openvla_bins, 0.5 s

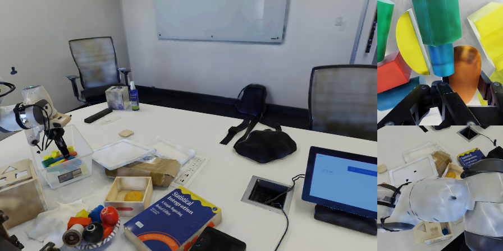R -560 138 1160, 14 84 53, -58 -36 73, 42. Camera 631, -3 -90 -44

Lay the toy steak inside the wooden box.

157 84 61 127 105 115 0
